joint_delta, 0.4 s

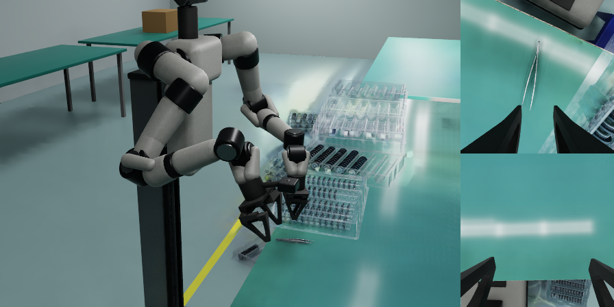R joints 21 36 33 -140 65 89 19, 411 -331 229, 46 1 -89, 1 -100 0, 89. L joints -4 35 -44 -116 -69 -18 -85, 368 27 92, -1 -4 -100, -42 91 -3, 31. Torso joints 709. Base. Camera 745 -1402 830, -36 87 -34, 92 38 0

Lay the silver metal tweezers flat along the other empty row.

R500500500500500500500501 L475458455594455450552501 B500500500
